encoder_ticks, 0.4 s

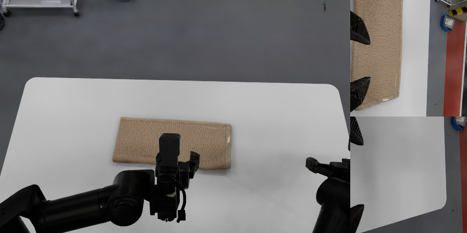R joints -20 -10 -21 -100 43 70 59, 524 -450 81, 63 1 -78, 0 -100 -1, 95. L joints -53 33 -73 -116 100 13 79, 488 4 159, 70 -10 -71, -4 -99 11, 59. Camera 139 2 1080, 45 2 -89, 5 -100 0
1822,1939,1815,908,2540,2845,2724,95,1449,2424,1217,725,3189,2201,2952,59

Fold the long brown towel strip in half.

done
